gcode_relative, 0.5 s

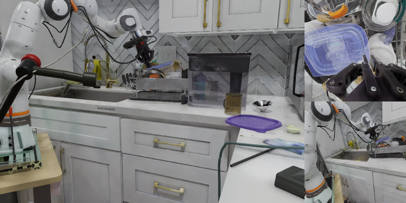R 723 129 183, 31 -13 -94, -48 83 -28, 13. Camera 41 -1202 252, 46 87 -19, 88 -47 0

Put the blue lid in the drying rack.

G91 G1 X-3.0 Y-0.2 Z3.4 A0.0 B0.0 C0.0 S18.9
